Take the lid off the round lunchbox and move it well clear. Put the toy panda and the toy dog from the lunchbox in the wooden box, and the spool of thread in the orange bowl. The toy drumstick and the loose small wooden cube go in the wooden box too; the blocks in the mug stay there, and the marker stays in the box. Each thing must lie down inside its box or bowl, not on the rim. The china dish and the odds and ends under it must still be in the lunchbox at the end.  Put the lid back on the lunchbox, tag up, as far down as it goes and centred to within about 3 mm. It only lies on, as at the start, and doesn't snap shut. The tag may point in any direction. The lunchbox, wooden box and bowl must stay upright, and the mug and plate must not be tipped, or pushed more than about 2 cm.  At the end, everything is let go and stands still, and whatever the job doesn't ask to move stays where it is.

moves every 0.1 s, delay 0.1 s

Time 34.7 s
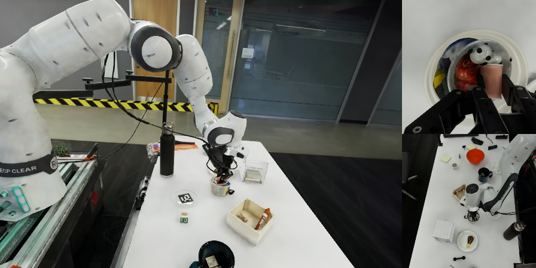C523 R539641447495599514463486592026e467501392

R500494499
R499488497
R498482496501500499490
R498471494
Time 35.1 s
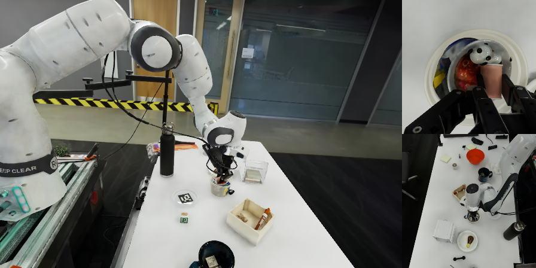C523 R539641447496599514463486592026e467500391

R498461494501499499490
R497457489
R495457484501498499490
R495463465500496500490
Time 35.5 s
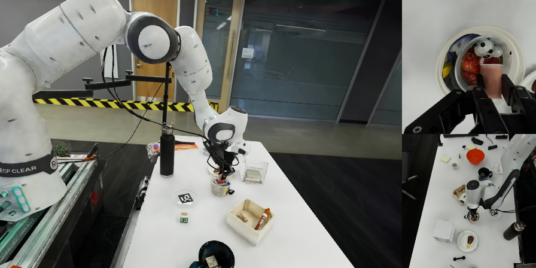C523 R540635445498599514464486592026e466495389

R495469449500494500490
R497476430499491501490
R498480418499490501490
R498484411498488501490
